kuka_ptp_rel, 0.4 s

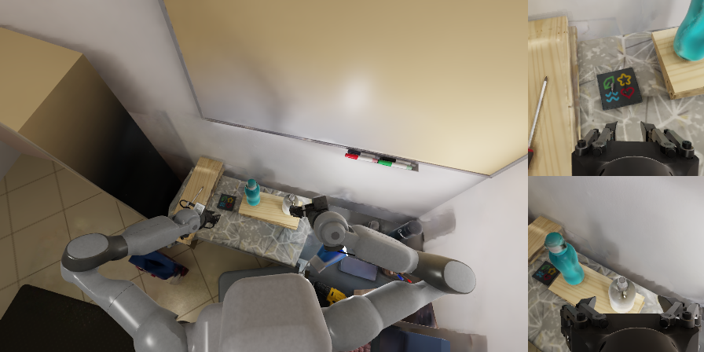R joints 17 14 -35 138 153 -35 79, 417 -204 358, 56 10 -82, 17 -99 0, 89. L joints -40 -42 109 -103 -105 20 -18, 492 178 103, 39 -25 -88, -54 -84 0, 35. Camera 79 -35 1342, 43 -3 -90, -10 -100 -2

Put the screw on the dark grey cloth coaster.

END
